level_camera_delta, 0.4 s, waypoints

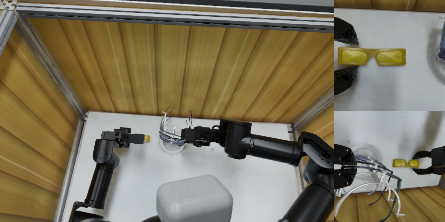R 95 1100 418, -47 83 31, 5 -33 94, 4. L -180 1249 468, 17 92 34, -5 36 -93, 43. Camera 1270, 1 89 45, 100 -1 0

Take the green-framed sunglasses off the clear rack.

R498497498500500500496 L499497498500500500501
